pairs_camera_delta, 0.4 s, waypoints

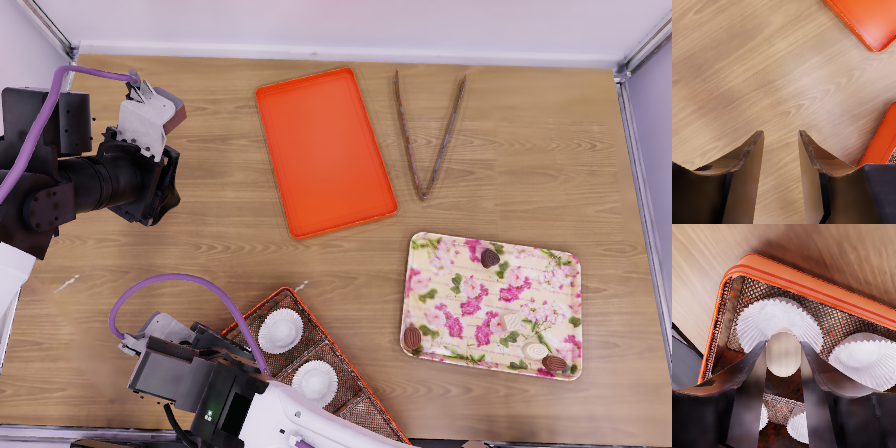R -165 215 654, -36 6 93, 50 -83 25, 27. L -237 -45 593, 29 -23 93, 86 49 -14, 29. Camera 752, 0 -29 -96

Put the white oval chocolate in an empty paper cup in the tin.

R: position x=-3 y=+6 z=+22 rotation rx=+0.0 ry=-0.2 rz=+0.2 grip=-5 | L: position x=+0 y=+0 z=+0 grip=-1
